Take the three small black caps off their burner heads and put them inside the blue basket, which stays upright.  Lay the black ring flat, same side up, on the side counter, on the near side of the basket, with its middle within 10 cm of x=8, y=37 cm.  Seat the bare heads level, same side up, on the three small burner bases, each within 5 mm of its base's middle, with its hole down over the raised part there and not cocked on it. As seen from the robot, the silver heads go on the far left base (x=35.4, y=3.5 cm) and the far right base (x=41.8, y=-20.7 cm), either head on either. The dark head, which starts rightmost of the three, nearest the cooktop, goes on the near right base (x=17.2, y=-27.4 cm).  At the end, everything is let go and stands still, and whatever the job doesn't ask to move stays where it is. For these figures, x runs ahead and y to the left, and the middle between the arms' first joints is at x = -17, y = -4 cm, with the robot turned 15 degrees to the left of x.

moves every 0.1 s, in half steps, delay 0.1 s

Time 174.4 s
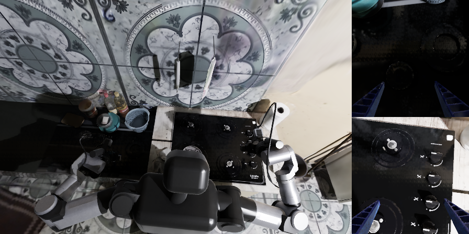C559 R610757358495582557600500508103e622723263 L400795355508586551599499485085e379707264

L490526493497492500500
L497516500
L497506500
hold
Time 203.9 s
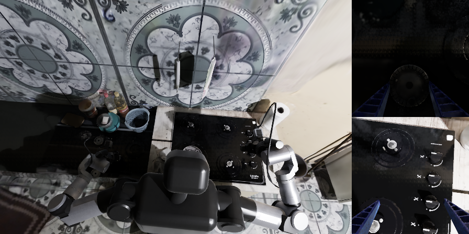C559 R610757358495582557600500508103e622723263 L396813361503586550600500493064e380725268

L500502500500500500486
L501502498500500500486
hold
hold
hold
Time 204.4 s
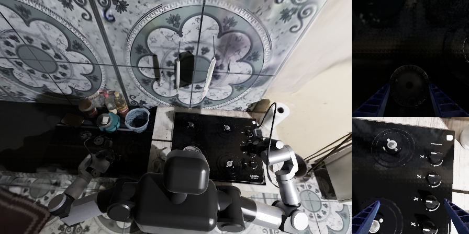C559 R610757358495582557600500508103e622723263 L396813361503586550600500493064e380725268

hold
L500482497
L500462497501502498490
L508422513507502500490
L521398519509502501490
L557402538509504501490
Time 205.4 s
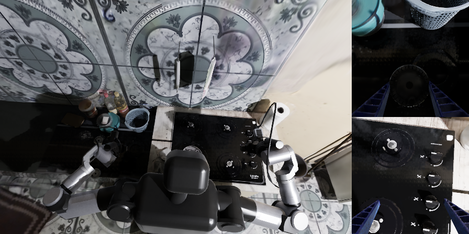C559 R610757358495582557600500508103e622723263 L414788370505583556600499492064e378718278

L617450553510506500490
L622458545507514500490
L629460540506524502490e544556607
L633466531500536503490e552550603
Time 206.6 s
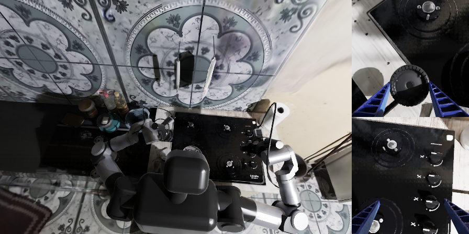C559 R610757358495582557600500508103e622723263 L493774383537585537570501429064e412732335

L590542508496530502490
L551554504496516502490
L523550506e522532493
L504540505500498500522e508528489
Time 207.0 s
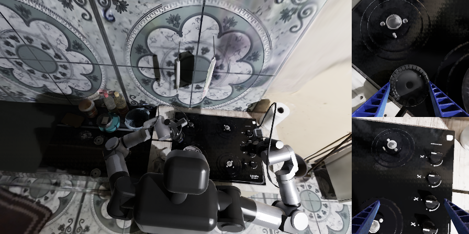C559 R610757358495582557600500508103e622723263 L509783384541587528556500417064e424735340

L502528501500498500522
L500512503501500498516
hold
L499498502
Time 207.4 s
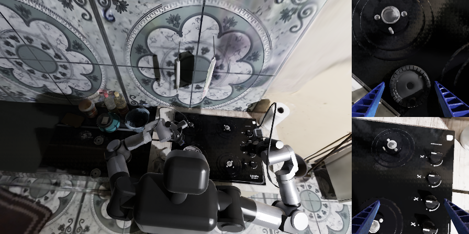C559 R610757358495582557600500508103e622723263 L510788384541587528557500418085e425738339

L498496503
L498494503
L500496503
hold
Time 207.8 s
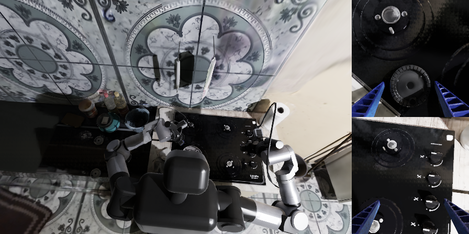C559 R610757358495582557600500508103e622723263 L509788384542587528557499418085e425738339

hold
L496480499
L490462497503500500500
L465438497505496496500
L444428492503494495500
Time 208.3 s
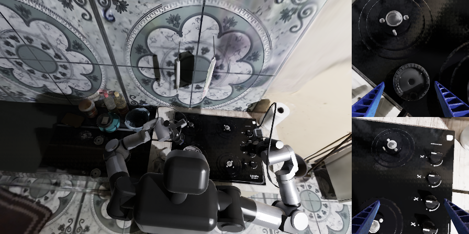C559 R610757358495582557600500508103e622723263 L507782384542586529557500418085e422736338

L408452498504484498500
L385480499503476500500
L372500497500474500500
L375504500501474498500
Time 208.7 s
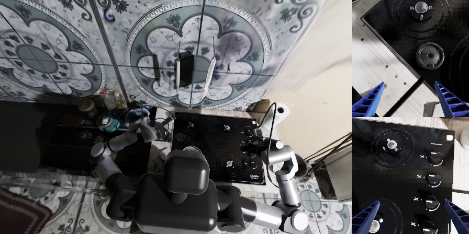C559 R610757358495582557600500508103e622723263 L487774383539585536567501426085e407732331

R482502504497498500482 L375510497500474500500e422492423
R463504508496498499482 L375510492500474500500e429488417
R431508515491496499490 L374510484500474500500
R409512521490496497500 L374514477500472500500
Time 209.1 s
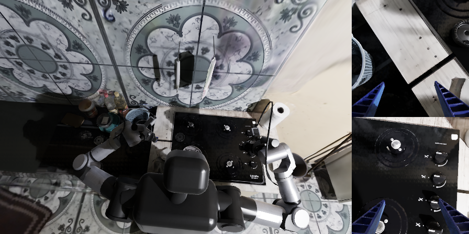C559 R605757359495583555600500508086e623720267 L461775383532584544580501440085e391729315

R389514524488494496500 L378516465498474499500
R381516526485492497500 L380518454498476499500
R379516525485492497500 L383520444499480502500
R375514527485492497500 L387524434496484502500
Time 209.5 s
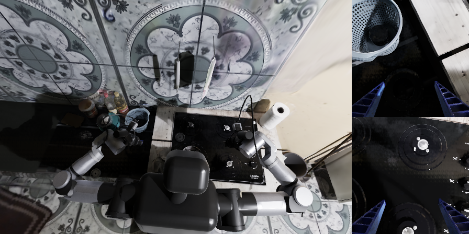C559 R583760364495588547599500510086e623708285 L436778376525584549589500455085e380721292

R368512531485490497500e436544656 L393524426496482502500
R370510531488492496500 L398524423497482500500
R379512529488494496500 L403526416497482500500
R377514528485494497500 L404524414497482500500
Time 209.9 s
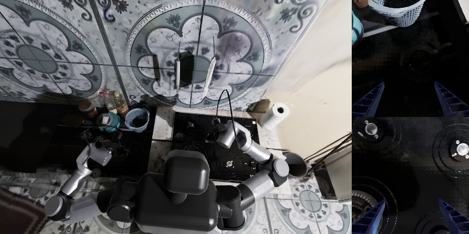C559 R557763370495593537599500515086e610714313 L415783361518584550594500465085e380723267

R380514530485496497500e400484593 L406524411496482499500
R380514530487496498500e398472577 L403524412497482500500
R383518530488496496500 L405524413497482500500
R381524526487496498500 L405526413497480500500
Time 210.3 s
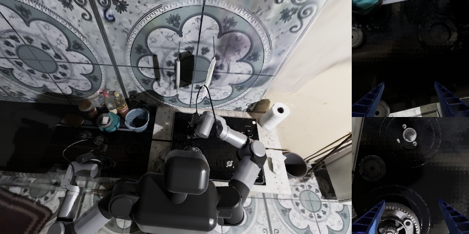C559 R531767376495596527598500518086e589713332 L395787343513585550597500476085e389725245

R401526523490498497500 L404528414497482500500
R419528521494498498500e419478524 L404530414497484500500
R447524516e451474514 L415536430497484500500
R470516511 L429542445497482500500
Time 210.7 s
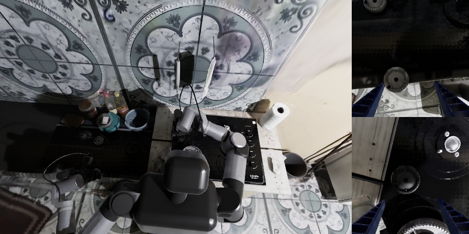C559 R512772380495598521598500521086e570712339 L376793326507586550599501486085e398725234

R488510504 L461540472498488499500
R494502501 L485534494
Re502484501 L498518503
Re502484501 L500506500
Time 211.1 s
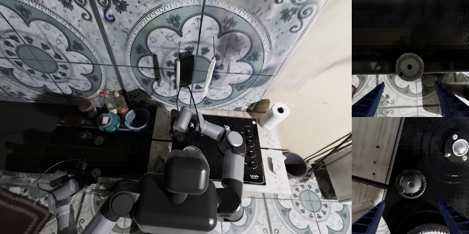C559 R509774381496598521598500521086e567711340 L369800322503587550600500493085e400728233

R503500502
hold
hold
hold
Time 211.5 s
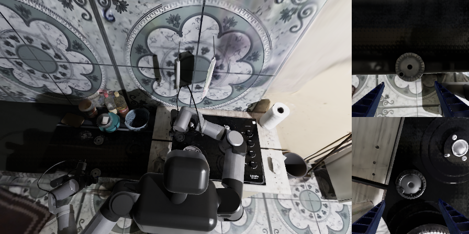C559 R509774381496598521598500521086e567709340 L369800322503587550600500493085e400728233

hold
hold
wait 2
R500520503 L500520510
R499540504 L502538518
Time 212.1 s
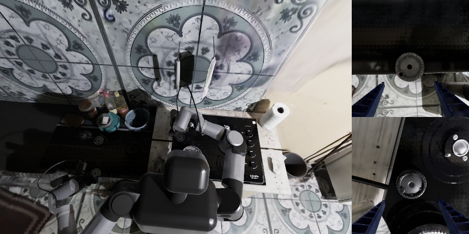C559 R509774381496598521598500521086e567710340 L369801322503587550600500493085e400729234

R501556506 L506546526
R497558508 L504548530
R498550506 L503542527
R499542504 L504534522
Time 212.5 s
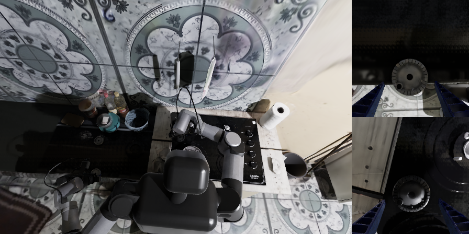C559 R509784383496598521598500520086e566714340 L369810327503587550600500493085e399734238

R500524503498500499464 L502518511500500500464
R500508500498500499464 L502504504500500500464
R500500500500500500478 L499500502500500500478
R498500499500500500486 L499500502500500500487
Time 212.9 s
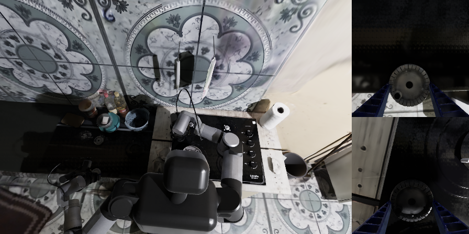C559 R509788383496598521598500520064e565716340 L370814329503587550600500493064e398736240

R498500499500500500486 L500500500500500500487
R500500500500500500486 L500500500500500500487
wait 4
R500480500500504500490 L500480500500502500490
R500460500500508500490 L500460500500504500490
R508426496499516502490 L507428510500508500490
R523406489500524500490 L518408516500510500490
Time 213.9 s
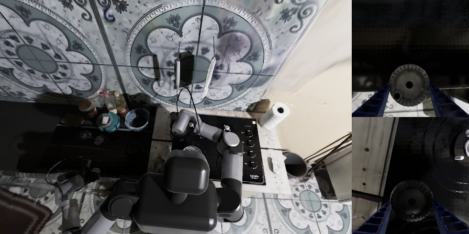C559 R509783382497598520599500515064e566713340 L370808329505587549600499491064e397733240

R557420472503528500490 L547416541500514503490
R588446449502528501490 L575436560500514503490
R606476438500526500490e612470464 L596454576502516501490
R606494433500524500490e612470452 L598464579502514501490
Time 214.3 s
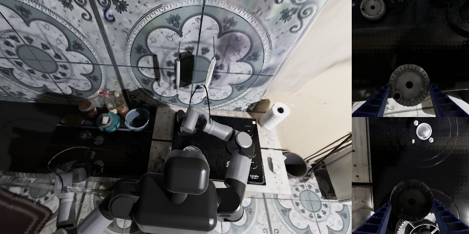C559 R523769375501598520600500493064e578707337 L381793338509587549599500483064e391728244

R612502432501524498490 L602470577500514500490
R610502431500524500490 L602470577502516501490
R606500430500524500490 L602470577503516500490
R607500432500524500490 L602470577501514498490
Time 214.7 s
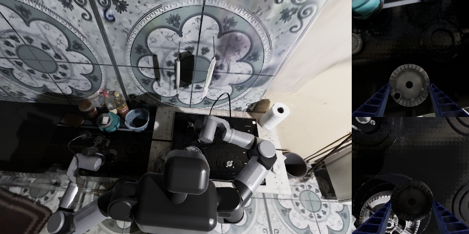C559 R546768361506598520597500474064e600702324 L402787354513587548597500475064e384727259

R607502432500524500490 L602470577502514501490
R609502433500526500490 L604470574502514501490
R607510432500526500490 L609474565500516500490
R606518433500526500490 L608474562502514501490e506468627
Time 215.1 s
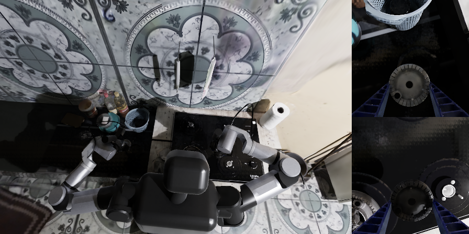C559 R569769348509598519590500457064e616696303 L424782370518587547594499466064e379724283

R581538445497518500490 L614476554502516501490e524488622
R558556460497510500490 L618476547502522501490
R533552474 L624480539500526500490
R517538483 L627480532500530500490
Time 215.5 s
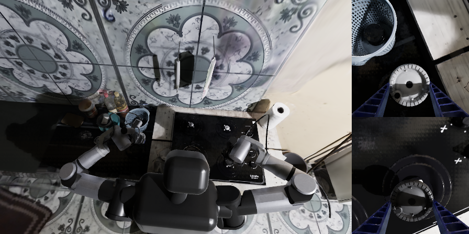C559 R584777339511598518585500447064e622689285 L447778380523587544589500454064e385723307

R505518493 L628484520503532500490
R501506496 L627486514503532500490
L629490505500530500490
L630488504500530500490
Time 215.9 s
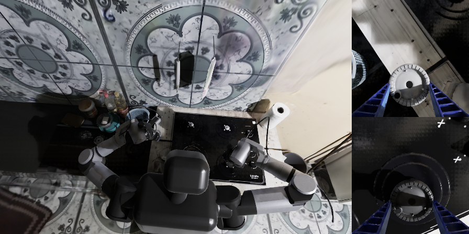C559 R586780338511598517585500447064e622689284 L474775383532587538576500435064e400730326

L629492501500528500490
L628496503500526500490
L606524502500522500490
L585548504502518501490
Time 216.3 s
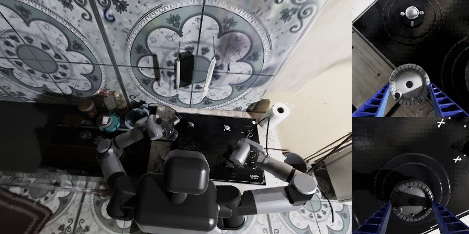C559 R586780337511598517585500447064e622689284 L500775384540587531562500421064e417733338

L549556500500510500490
L523550499
L504540501499500502523
L504530498499500502523
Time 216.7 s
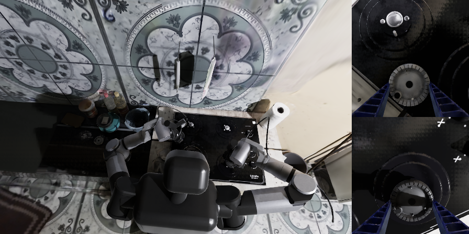C559 R586780337511598517585500447064e622689284 L509785384541587529557500418067e424737339

L503514500500500500516
L501506498
hold
hold
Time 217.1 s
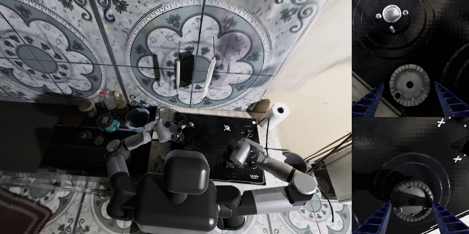C559 R586780337511598517585500447064e622689284 L509788384541587528557500418086e425738339

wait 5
R501504498
R501508498
R501512498
R500510497
R501510498
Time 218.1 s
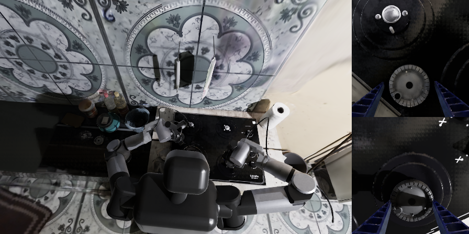C559 R586782337511598517585500447064e622690285 L509788384541587528557500418086e425738339

R501510498
R501510498
R501508498
R501508498
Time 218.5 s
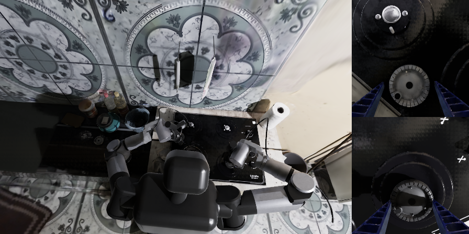C559 R586783337511598517585500447064e622690285 L509788384541587528557500418086e425738339

R503508500
R503508500
R503506500
R500500500
